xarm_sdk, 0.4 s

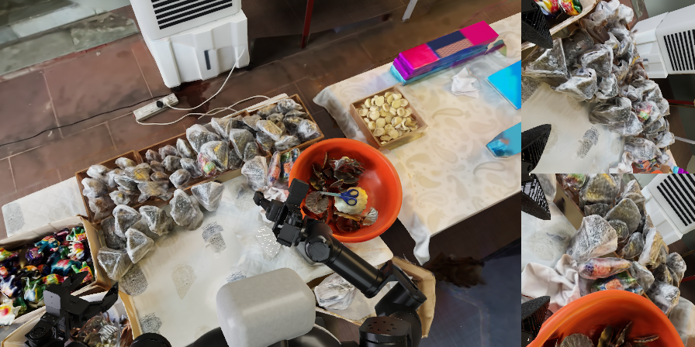R 514 -65 185, 68 10 -73, -23 -91 -34, 92. L 267 448 247, 75 -29 -60, -36 -93 0, 92. Camera 40 10 1389, 42 -3 -91, -5 -100 1
right.set_servo_cartesian([514.4, -65.2, 185.3, -154.7, -36.6, -29.9])
right.set_gripper_position(850)
left.set_servo_cartesian([267.4, 448.0, 247.0, 179.5, -53.3, -21.0])
left.set_gripper_position(850)

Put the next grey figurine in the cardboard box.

right.set_servo_cartesian([605.6, -21.4, 159.7, -158.5, -42.4, -19.7])
